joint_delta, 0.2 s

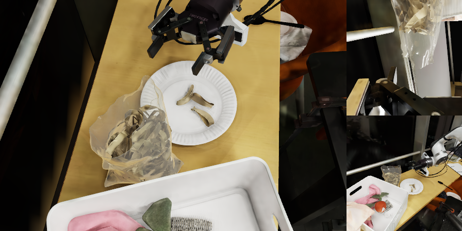R joints -42 45 16 -98 81 103 -131, 693 -87 231, 53 85 -8, -83 53 18, 88. Camera 690 268 729, 0 -45 -89, -100 1 0

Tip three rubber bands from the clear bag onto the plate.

done
